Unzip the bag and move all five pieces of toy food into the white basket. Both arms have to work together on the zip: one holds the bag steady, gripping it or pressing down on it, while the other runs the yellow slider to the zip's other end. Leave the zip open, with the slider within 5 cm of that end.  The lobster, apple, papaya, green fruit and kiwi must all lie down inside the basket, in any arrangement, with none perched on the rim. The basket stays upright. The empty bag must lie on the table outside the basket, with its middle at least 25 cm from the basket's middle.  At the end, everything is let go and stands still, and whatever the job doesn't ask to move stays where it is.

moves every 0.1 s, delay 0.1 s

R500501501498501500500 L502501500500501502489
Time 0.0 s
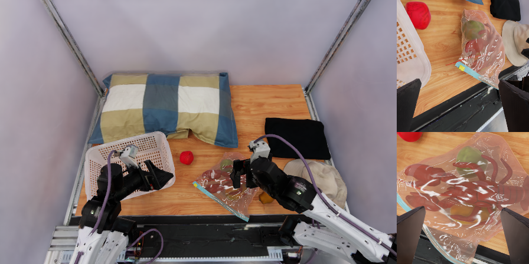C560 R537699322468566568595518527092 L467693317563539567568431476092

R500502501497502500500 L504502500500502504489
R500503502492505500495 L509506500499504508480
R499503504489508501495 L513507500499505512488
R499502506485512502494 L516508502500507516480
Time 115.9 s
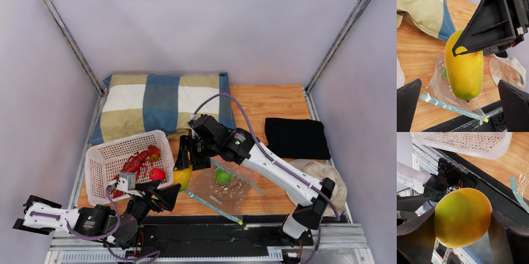C560 R482680318432573511573564522057 L474673304547508588574441466091

R488481508504503508500
R488481507504501508500
R489482507504501508500
R489482506505500507500
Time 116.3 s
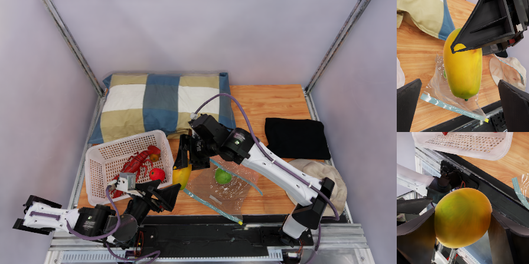C560 R482680319432573512573565519057 L474673304547508588574441466091

R490483506504500507500
R492487504504500505500
R495494502502500503500
hold
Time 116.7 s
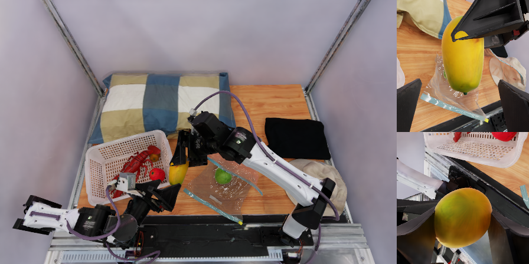C560 R479675321428568515569569522057 L474673304547508588574441466091

hold
R501502499
R502502499
R502502499
R501502499
R501502499
R501502499
R501502499
R501502499
R501502499
R502502499
R501502499
R501502499
R501502499
R501502499
R501502500 L504501505
L508502511
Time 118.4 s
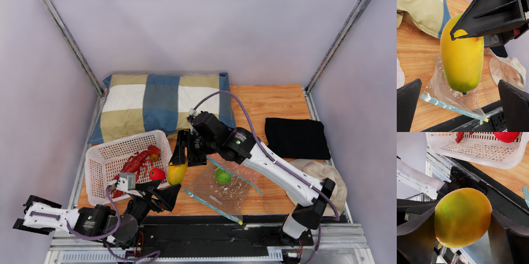C560 R479675321428567515569569522057 L474673304548508588573441466091

L513503518
L516502520
L520500517501503499500
L519498509502505499500
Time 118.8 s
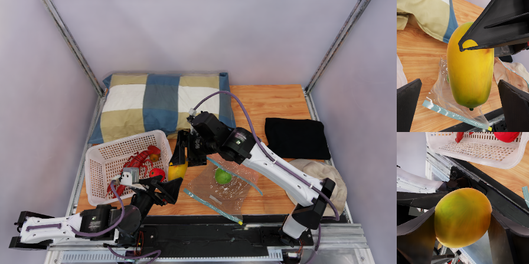C560 R479675320428567515569569522057 L475675310543510590575441470091

L517496507502505499500
L514495507502504498500
L510495510502502498500
L509496511
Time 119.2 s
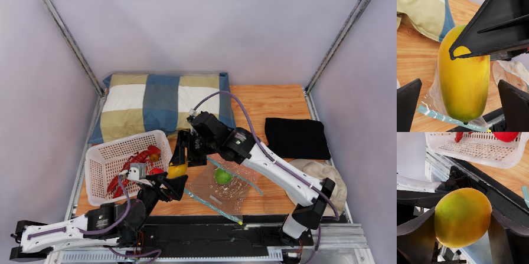C560 R479675320428567515569569522057 L479676312546510588575442468091

L508496508
L508495508
L508496509
L506496509
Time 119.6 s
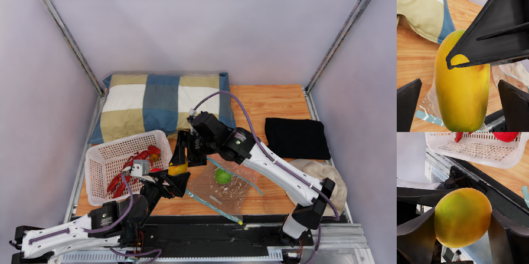C560 R479675320428568515569569522057 L481676315546510588574442467091

L505496507
L504495504
L502494503502501498460
L501495503502500499460
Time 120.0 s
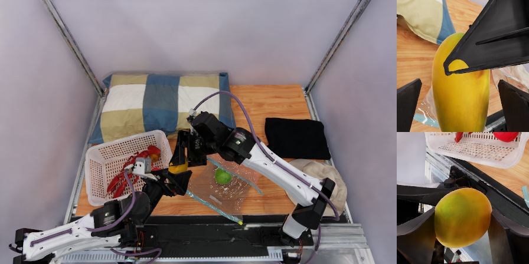C560 R479675320428568515569569522057 L482677316547510588574442467085

L500495504502500499460
L500495503502499499474
L500495503501499499478
L500495502501499499479
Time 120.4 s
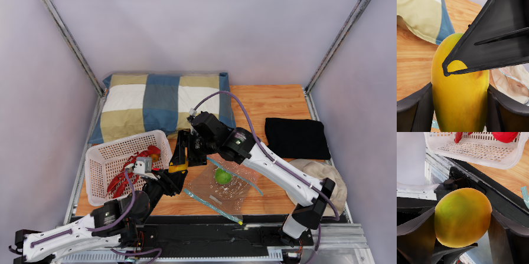C560 R479675321428568516569569522057 L482677316548510587574442466051

L501495501501499498479
L500495501501499498479
L500495501
L500495500
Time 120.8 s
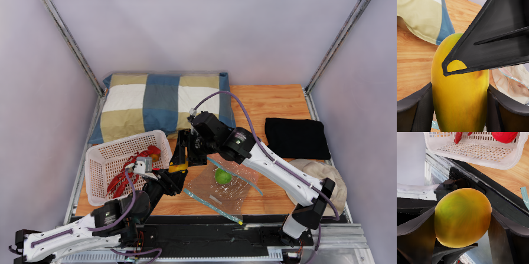C560 R479675321428568516569569522057 L483677316548510587574442466051

L500496500
L500496500
L500496501
L500496501
R500500498 L500496500
R500500498 L500496500
R500500498 L500496500
R500500498 L500497500
R500500498 L500497500
R500500498 L500497500
R500500498 L500497500
R500500498 L500497500
R500500498 L500497500
R500500498 L500497500
R501500498 L500497500500500499519
